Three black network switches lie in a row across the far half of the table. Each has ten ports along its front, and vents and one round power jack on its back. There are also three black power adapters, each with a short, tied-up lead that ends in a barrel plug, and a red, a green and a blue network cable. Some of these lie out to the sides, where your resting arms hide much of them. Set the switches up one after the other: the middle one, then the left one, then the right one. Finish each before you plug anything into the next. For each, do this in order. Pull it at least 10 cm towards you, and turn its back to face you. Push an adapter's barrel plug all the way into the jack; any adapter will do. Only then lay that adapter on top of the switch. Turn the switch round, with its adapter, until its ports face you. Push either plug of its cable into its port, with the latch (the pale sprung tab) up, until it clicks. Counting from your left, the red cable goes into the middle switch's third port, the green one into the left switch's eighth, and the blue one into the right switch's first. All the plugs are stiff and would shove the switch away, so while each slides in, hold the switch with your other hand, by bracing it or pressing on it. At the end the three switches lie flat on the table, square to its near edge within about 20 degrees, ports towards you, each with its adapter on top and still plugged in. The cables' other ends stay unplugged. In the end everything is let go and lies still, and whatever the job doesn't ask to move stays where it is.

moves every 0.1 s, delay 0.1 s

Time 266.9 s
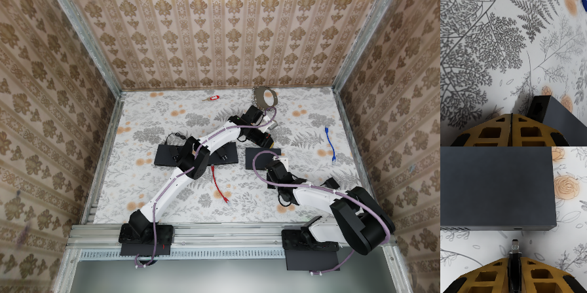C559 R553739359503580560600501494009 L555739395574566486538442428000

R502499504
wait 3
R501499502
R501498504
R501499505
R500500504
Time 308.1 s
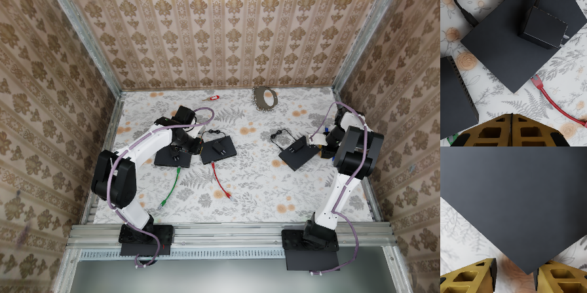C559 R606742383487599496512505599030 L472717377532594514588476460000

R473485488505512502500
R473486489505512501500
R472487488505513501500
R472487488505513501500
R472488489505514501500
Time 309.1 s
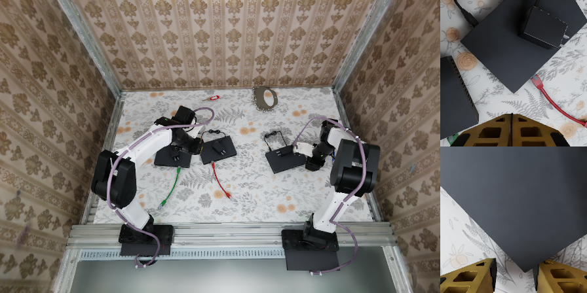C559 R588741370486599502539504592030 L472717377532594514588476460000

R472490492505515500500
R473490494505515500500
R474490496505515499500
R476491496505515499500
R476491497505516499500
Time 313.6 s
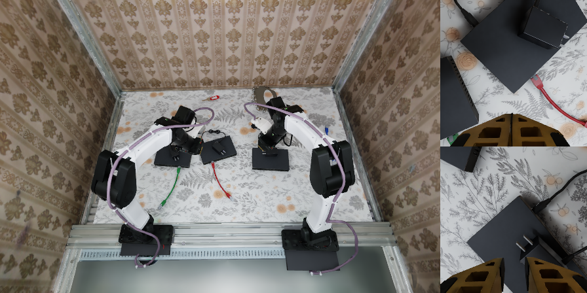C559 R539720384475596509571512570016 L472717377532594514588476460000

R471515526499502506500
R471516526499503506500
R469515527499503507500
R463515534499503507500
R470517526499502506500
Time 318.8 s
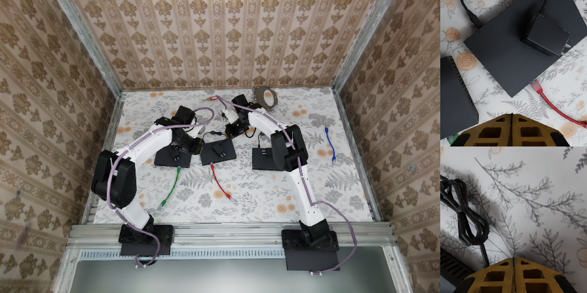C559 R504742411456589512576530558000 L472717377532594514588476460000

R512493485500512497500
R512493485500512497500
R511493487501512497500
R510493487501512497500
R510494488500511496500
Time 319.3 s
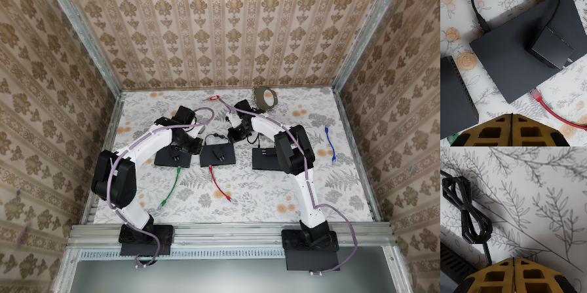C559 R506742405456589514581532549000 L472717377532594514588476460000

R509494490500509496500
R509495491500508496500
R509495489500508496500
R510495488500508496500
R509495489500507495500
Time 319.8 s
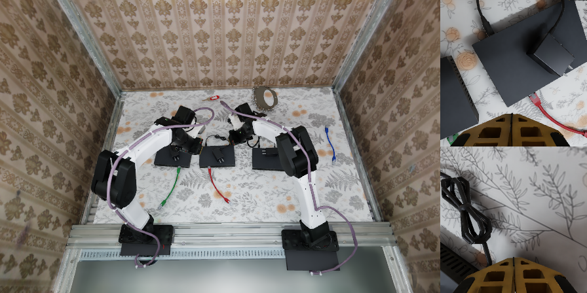C559 R508742402457589516584533542000 L472717377532594514588476460000

R508495492500506495500
R508495494501504496500
R508495495501504496500
R507495495501503496500
R507495495500503496500
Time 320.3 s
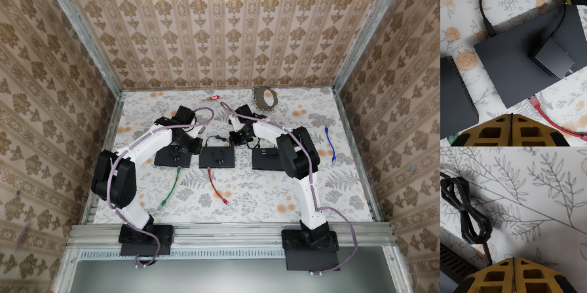C559 R508742401458589518586533540000 L472717377532594514588476460000

R507495495500503496500
R507495496500502496500
R506495497500502497500
R504495499
R502495500
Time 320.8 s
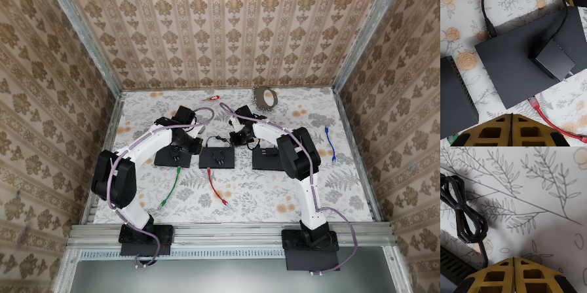C559 R509742400462590519588529538000 L472717377532594514588476460000

R500496501
R499497501
R498497501
R498497502
R498497502
R498498502
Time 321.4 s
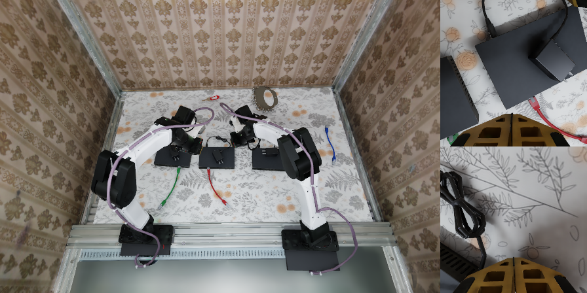C559 R510742399463591518588529537000 L472717377532594514588476460000

R498498502
R499498502
R499498502
R499498502
R499498502
R499498502
R499498502
R499498502
R499498502
R501489513503500501500 L511497506501502497500
R503480525505500502500 L522494513502504494500
R503480526505500502500 L524493514502504494500
R506477517 L528497515501505493500
R514478507 L531502512500506493500
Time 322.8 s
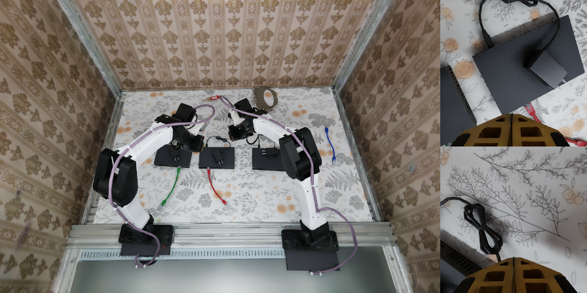C559 R508733405460588524588529539000 L475715380534593514587474459000

R515480502497499498500 L531503511499507493500
R522474503498500499514 L535502513500507491500
R529470503500501499505 L538501515501508490500
R525477502 L532501512501507491500
R532489502502502498500 L531501511501507492500
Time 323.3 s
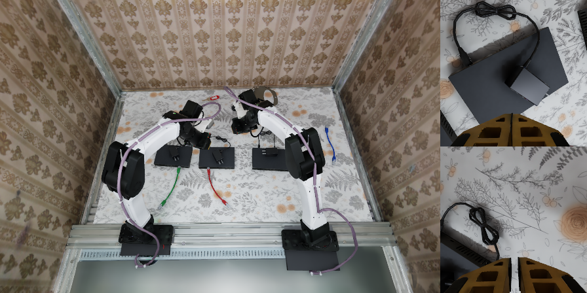C559 R513724407462589524589528537004 L483716382540591510583468455000

R537502501502503497506 L529501511501507492500
R546512498502505496506 L532501512502507492500
R540514501502504496506 L528502510502507493500
R540512507505505497506 L528502509502507493500
R540510511508505497505 L529502510501507492500
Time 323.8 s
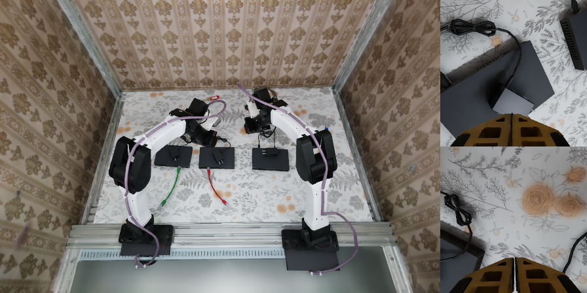C559 R526723405466591525592526531004 L490717384546589506579462452000

R546510509508506496500 L531502512501507491500
R539507511508504497500 L527502509501507492500
R539505513509505496500 L528503509501507493500
R541506513510505496500 L530502509502508492500
R547507512510506496500 L533503510501508492500
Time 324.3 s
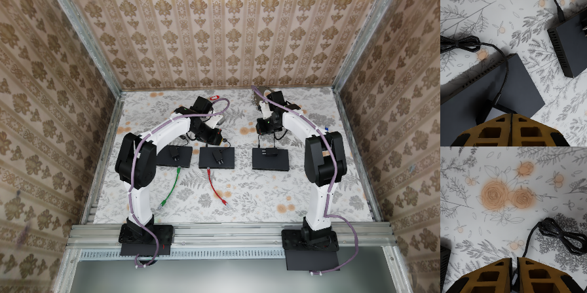C559 R540725406471590532594522524006 L496717387551586503575458449000

R539505512509504496500 L527504507501507493500
R539504513510505496506 L527504507501507493500
R540504513510504496506 L528503507501507492500
R547506511510506495500 L532503509501508491500
R540505511509505496500 L528504506501507493500
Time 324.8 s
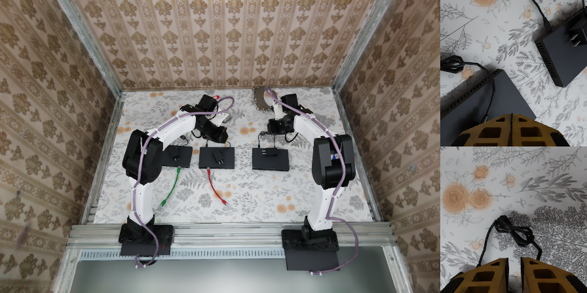C559 R554726408476589540597518518012 L502718389555583500570453447000

R540504511509505495500 L528504506501507493500
R541504511510504495500 L528504506501507492500
R548504511510506495500 L532504508500508491500
R541504510509505496500 L526505506500507493500
R541503510509505495506 L527506505500507493500
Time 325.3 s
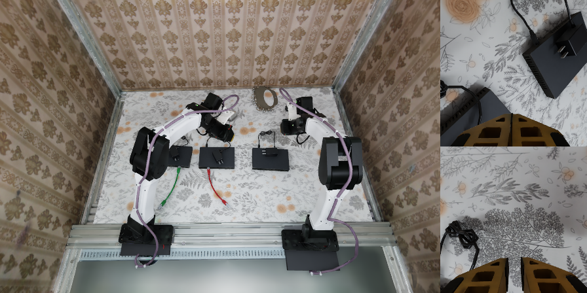C559 R570727409483587547598514510012 L509719392560580497565449444000

R541503510510504495506 L527506503500508493500
R547504510510506494500 L530506504500508492500
R540503509509505495500 L525507502499507493500
R540502509509505495500 L525507501499507493500
R542503509509505495500 L527506502499508493500
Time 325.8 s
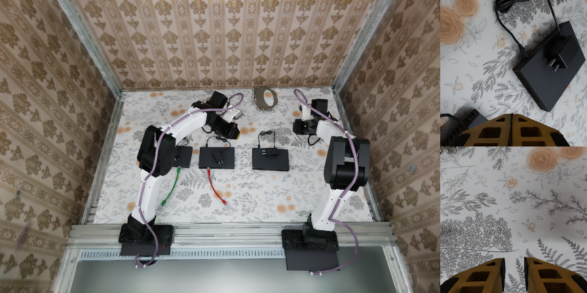C559 R584728411489584554599511503017 L515720394564577494560445442000

R549505508510506494500 L530506503499509492500
R541506507508505495500 L525507500499508494500
R540507508508504495507 L523510497497508494500
R540507509508504495507 L523510497497508494500
R547509510509505494500 L526510499497508494500
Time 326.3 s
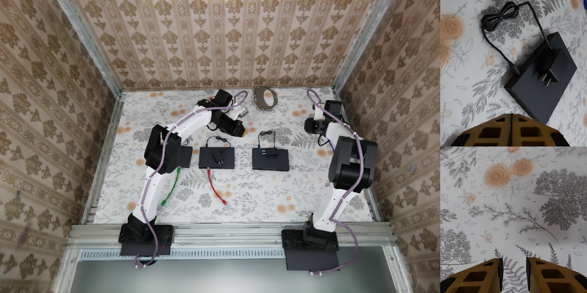C559 R598726413497579561600507496022 L522719397568573491553442438000

R541512508507505495500 L522510496497507495500
R541516509506505495500 L523510495496507495500
R537519509505504496500 L523510495496508495500
R539519510505504496500 L524510497497508494500
R539515510506504495500 L521512495496507495500
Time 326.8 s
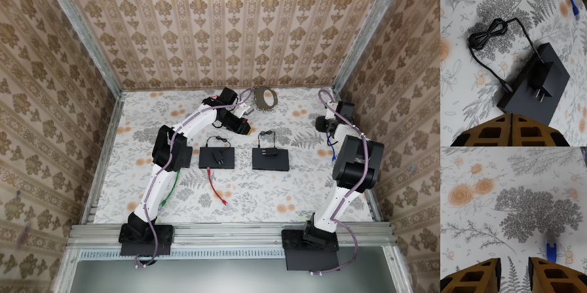C559 R612725415505574567599504488024 L528720400572569487547439436000

R529510511506502496500 L515513492496506497500
R518513510505500496500 L514514492496506497500
R513517509504499497500 L514515491495506497500
R512523506502500498500 L515516492495506497500
R511526504 L515517491495506497500
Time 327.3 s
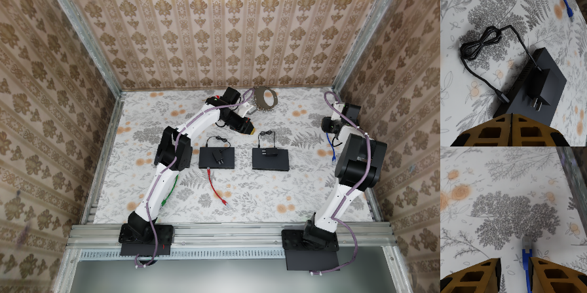C559 R618726416509572569599502485024 L532721400573566484544436436000

R511526502 L513517490496506498500
R510526501 L513515490496506498500
R510527499 L513514491496506497500
R510529498 L513514492496506497500
R509529497 L510515490496505498500
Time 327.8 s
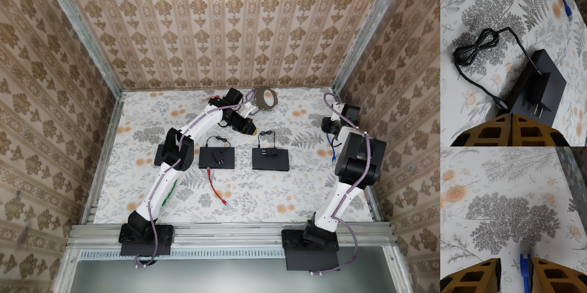C559 R619728417510571570599502484024 L535723400574565481541435437000

R508527497 L509514490496505498500
R507525497 L507513489497505499500
R506524497 L507513490497504499500
R505521497 L508512491497504498500
R503510499 L508512492497504498500
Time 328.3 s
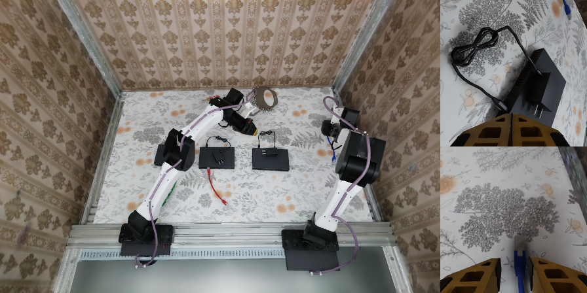C559 R621734416510572568599501484024 L535724400573565479541434437000

R501499503 L507511493498504498500
R500495504 L504507495
R499497502 L501500498
R498499501 L500497500
L500497501
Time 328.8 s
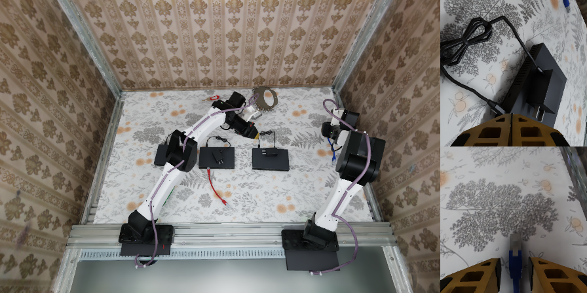C559 R621735416511571570599501484024 L537727398573563475537431437000

L499498502
L499498502
L499498502
L499498502
L499498501
L500498501
L500498501
L500498501
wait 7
R500505501 L499506499499499501500
R501510503 L497513498497499503500
R502509503 L497513498497499503500
R502511504 L497515498497499503500
R502507505 L496520497496499504500
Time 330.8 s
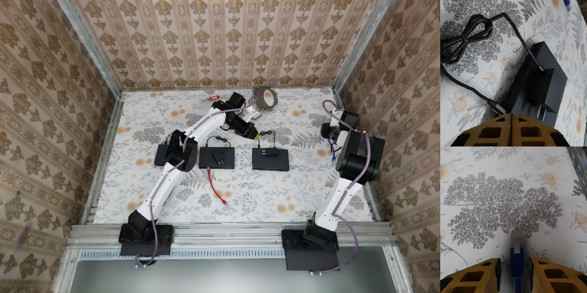C559 R621738416510572568599501485024 L537728397573563474537431438000

R502505506 L495523496495499504500
R503502507 L495523496495499504500
R503501507503500499500 L496525495495499505500
R504500507503500498500 L496525496495499504500
R504500508504500498500 L496527496495499505500
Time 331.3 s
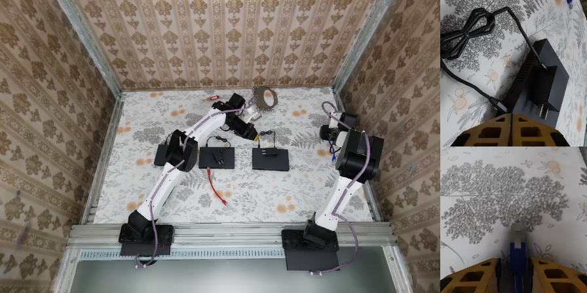C559 R621741415509574567599502484024 L536729397573563473538431439000

R504500508504500498500 L495530496494499505500
R503501508504500498500 L495532495494499505500
R503500507503500498500 L495530495494499505500
R503499507503500498500 L496527495495499505500
R503498506503500498500 L496525496495499504500
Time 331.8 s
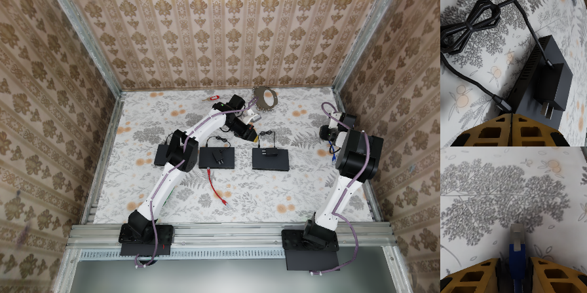C559 R621742415509574567599502485024 L536731396572564472538430440000

R504498506503500498500 L496525497495499504500
R504499506503500499500 L496524497495499504500
R503499506503500499500 L497524496495499504500
R502498504 L497520497496499504500
R501499503 L497512498497499503500
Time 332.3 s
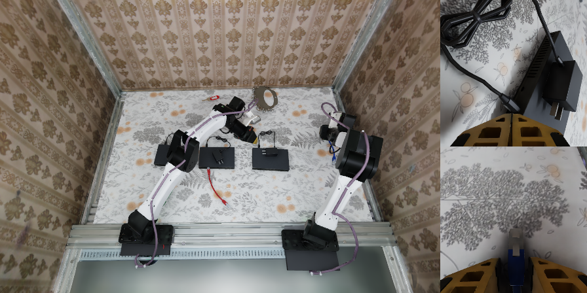C559 R621742416510572569599501485024 L536735396571564471540429441000

L498504499
hold
hold
hold
hold
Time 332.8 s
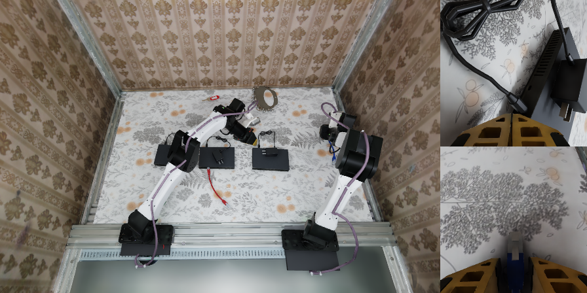C559 R622742417510571569599501485024 L535737395570564470541429443000

R500499500500500500476
R500499500500500500476
R500499500500500500490
R500499500500500500490
R500499500500500500490
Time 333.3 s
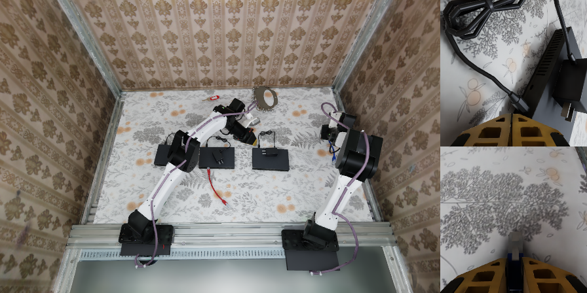C559 R622742417510571569599501485011 L535737395570565470542429443000

hold
R501485503502500499490
R503470507504500498490 L501498500
R504457510506500497490 L501497500501500499500
R503458507505500498490 L501497501
R495459494504500498490 L501497500
R487460481503500499490 L501495500
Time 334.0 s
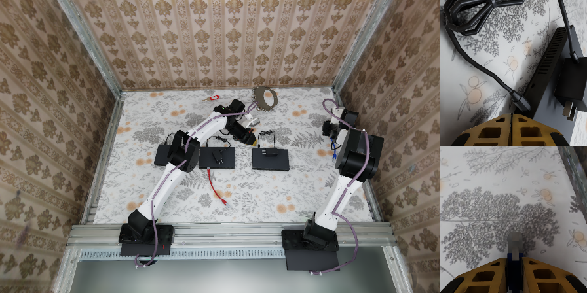C559 R623736420511569572599500485011 L535738395570565470542429443000

R479471468 L502495500
R474485458 L502493501
R472496456498501501490 L502492502
R470498459 L502492502
R472492463 L502492501502501498500
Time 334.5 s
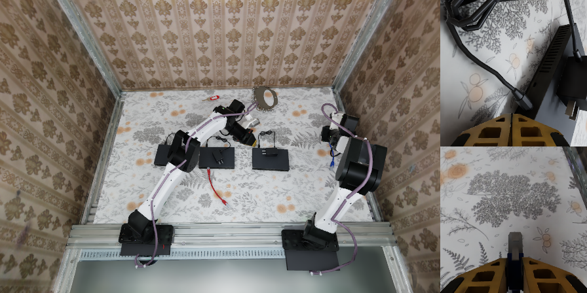C559 R616732407510570570599501486011 L535739395569565469543429444000

R474487465504502498490 L503492501502501498500
R484485477504503498490 L503492502502501498500
R485486477504503498490 L503492501502501498500
R484488472504504498490 L503492501502501498500
R478492462503504498490 L503492501502501498500
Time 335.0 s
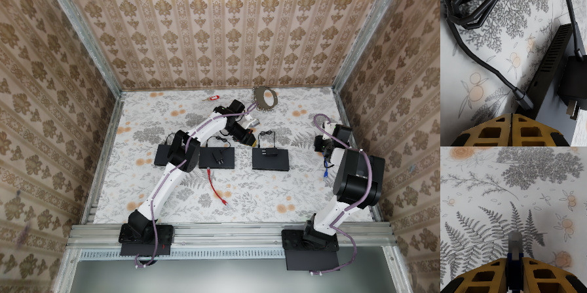C559 R606731395507571570599502488011 L535739395569565469543429444000

R485491473503504498490 L503492501
R486490475504504498490 L503492500
R486492472504505498490 L503492500
R479495462503504498490 L503493500
R486494472503504498490 L503493500
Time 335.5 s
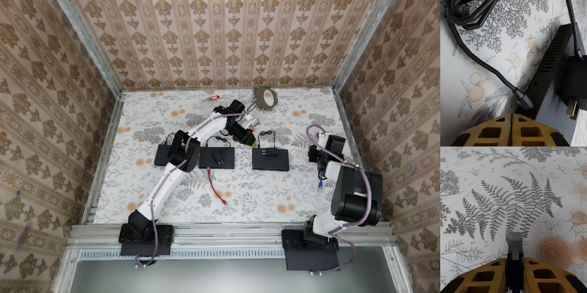C559 R597731383506570571599502488011 L535739395569565469543429444000

R487494473503505498490 L503493500
R486497469502506499490 L503493499
R479500460501505499490 L503495499
R487500469500505499490 L502498499
R488504467498506500490 L500503498
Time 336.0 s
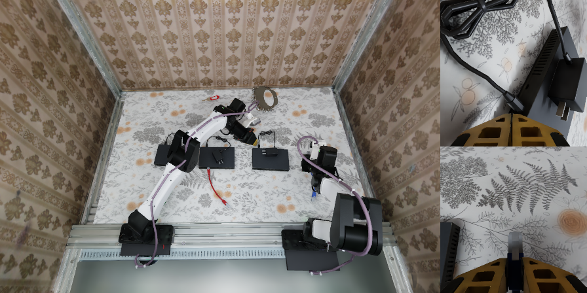C559 R587728374506566575599502490012 L536736395570565471541429442000

R486509462496506500490 L499507497
R480512454495506500490 L498507497
R476512455495506501490 L499506497
R475514458494507501490 L500504497
R479516462493508500490 L500503497
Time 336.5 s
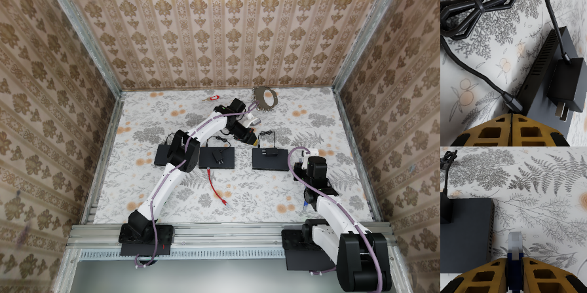C559 R576725364502564576600504493012 L536736395570565471541429442000

R479518469493509500490 L500503497
R480517476493511499490 L501500499499501500500
R478516482495511499490 L501497500
R478514488496511498490 L502497500
R478509496499512498490 L500501498
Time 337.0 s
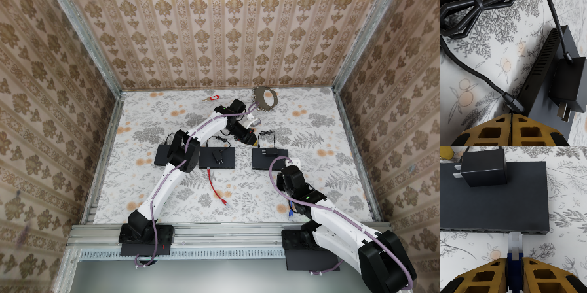C559 R558730355497570571600506498012 L536737394570565470541430442000

R475504501501511499490 L500502497
R485498504504511500490 L500503497
R482496506505510501490 L500503497
R478496507506509501490 L500503498
R470499506505507500490 L500504498
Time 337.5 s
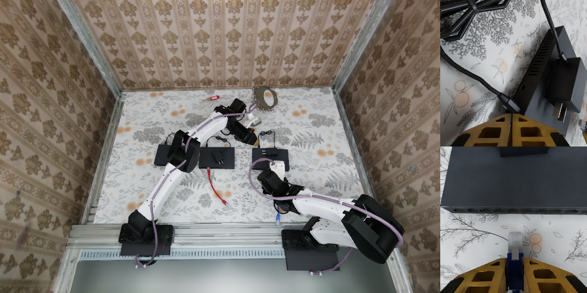C559 R546735353501575566600504495012 L536736394570564470540429442000

R479497506506507500490 L500505499
R486497506506507500490 L500505499
R491498505506507499490 L500505499
R490500503505506498490 L500505499
R491499503505505498490 L500505499
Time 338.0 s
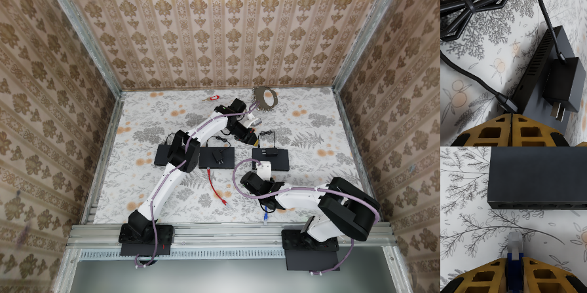C559 R534738354500576565600504495012 L536736394570564470540429442000

R495498503505505498490 L500505499
R499497503505505497490 L499505499
R504498505505505497490 L499505499
R508498508505504497490 L499505498
R512498510505504496490 L499505498
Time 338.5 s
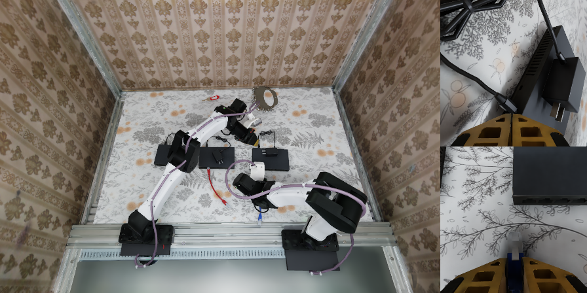C559 R529740354500576565600504494012 L537736394570564470540429442000

R513498511504504496490 L499505498
R513498509504504495490 L500503499
R512498507504503495490 L500502500
R509496505504502496490
R509496504504502496490
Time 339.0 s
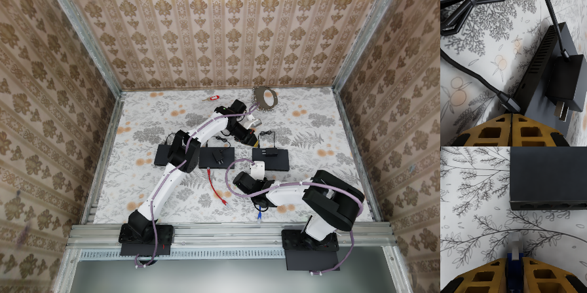C559 R530740356501576565600504493012 L536737393570565469540429442000

R510496504504502496490
R510496504503503496490
R510496504503503496490
R509497503503502497490
R507498501502501497490
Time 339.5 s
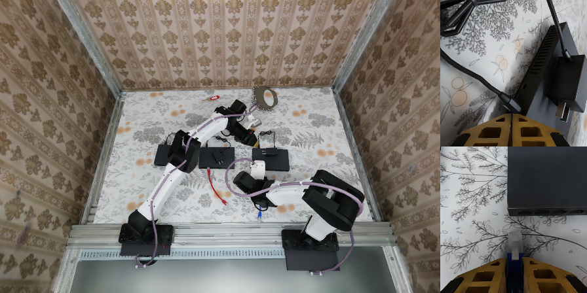C559 R530740357503575567600503492012 L536737393570565469540429442000

R505499499
R503500498
R503501498
R502501498
R502501497
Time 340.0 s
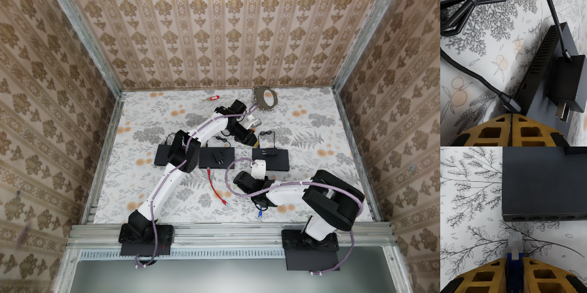C559 R532739357505573568600501492012 L536737393570565469540429443000

R502501497
R501501498
hold
hold
hold
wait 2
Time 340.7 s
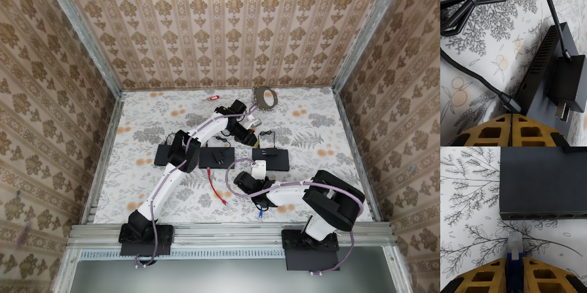C559 R532739357505573568600501492012 L536737393570565469540429443000

hold
R501501502
R502501504
R502501507
R500501509
R498501509
R495501507
R493501505500499503490
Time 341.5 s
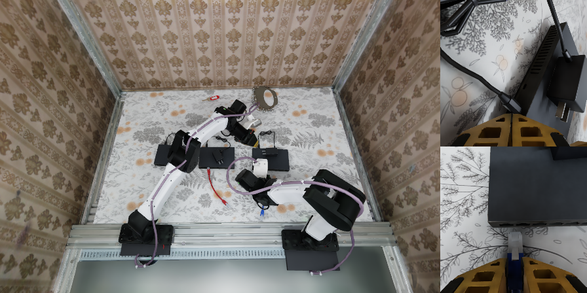C559 R534739359508573568600498490012 L536737393570565469540429443000

R492501504500499503490
R491501504500499504490
R492501504500499503490
R494502503
R496501502
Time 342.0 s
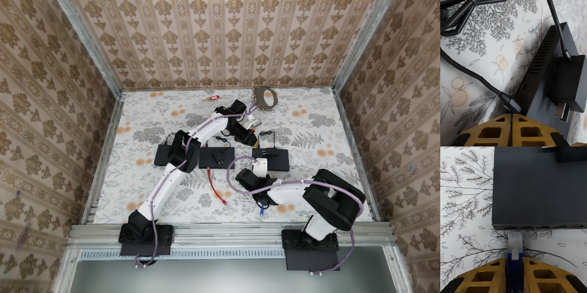C559 R533739359506573568600500491012 L536737393570565469540429443000

R497500502
R497498502
R498499502
R500499501
hold
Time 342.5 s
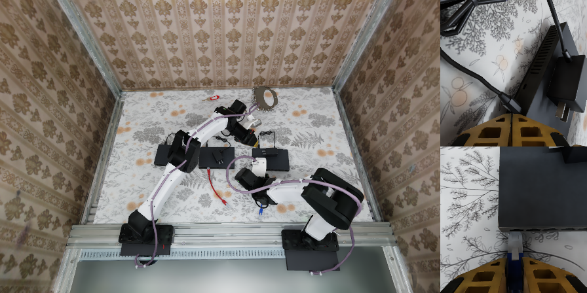C559 R532739360505573568600501492011 L536737393570565469540429443000

hold
R502501500
R502501500
R502501501
R501501502
R501501503
R500501503
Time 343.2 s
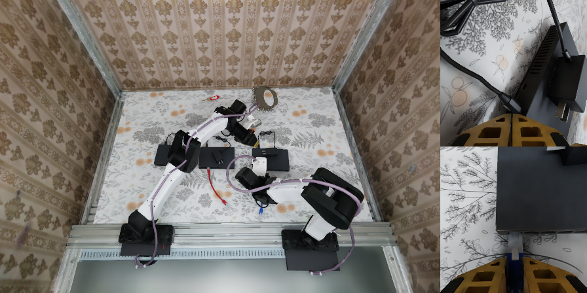C559 R533739361505573568600501491011 L536737393570565469540429443000

R500501502
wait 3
L500501497499501501500
L499502494498501501500
R500500503 L500502493497501502500
R500500505 L500503492497501502500
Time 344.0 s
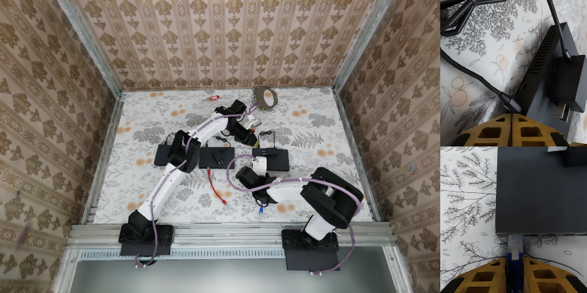C559 R533740361505573568600501492011 L536737393570565469540429443000

R500497508501501500490 L499505487495502503500
R500495511503502501490 L499507482493503504500
R500493513504502502490 L499509478491503504500
R500491515505503502490 L499510475490503505500
R500490516506503502490 L498512473489504506500
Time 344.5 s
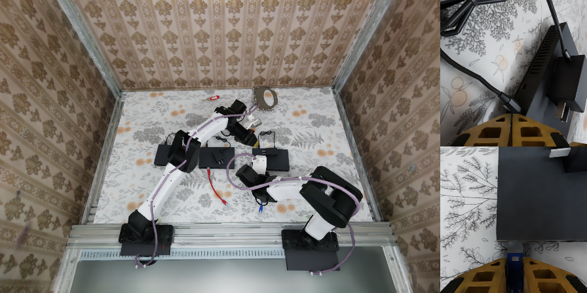C559 R533740363505573568600501492011 L536737393570565469540429442000

R500490515506503502490 L498512473489504506500
R500488515507504502490 L498513470488504506500
R500487517508504503490 L498514467487504506500
R500485520509505503490 L498516465486505507500
R500484521510505503490 L497517463485505507500
R500484521509505503490 L497516463485505507500
R500484521509505503490 L497516463485505507500
R499484520509505503490 L497516463485505508500
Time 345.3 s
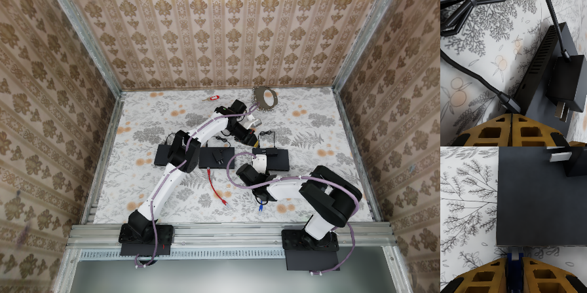C559 R533740363505573568600501492011 L536737393570565469540429442000

R499484520509505503490 L497516463485505508500
R499484520509505503490 L497516463485505508500
R500484520509505503490 L497517462485505508500
R500484519509505503490 L497517462485505508500
R500484519509505503490 L496517462485505508500
R499492508505503502490 L497513472488504506500
R499500497500500500490 L498509482492502504500
R499500497 L499505491496501502500
R500500497 L501501501499500501500
R500500498500500500514
R500500498500501500512 L501501501500500500500
R499495497501500501512 L497487505502500499500
R498489497502500502500 L494473509504500497500
R498486498502501502500 L492461512506500495500
